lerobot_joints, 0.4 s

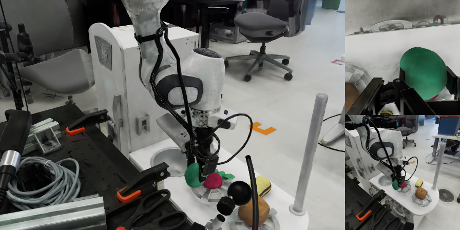R joints 11 62 -6 -106 23 164 -11, 551 22 100, -5 1 -100, 6 100 1, 54. Camera 125 -512 663, 48 73 -49, 84 -54 0
{"j1.pos": 11.2, "j2.pos": 61.9, "j3.pos": -6.5, "j4.pos": -105.9, "j5.pos": 23.1, "j6.pos": 164.3, "j7.pos": -11.0, "grip.pos": 62}

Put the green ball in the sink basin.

{"j1.pos": 16.6, "j2.pos": 64.0, "j3.pos": -7.5, "j4.pos": -101.2, "j5.pos": 21.1, "j6.pos": 160.7, "j7.pos": -8.9, "grip.pos": 17}
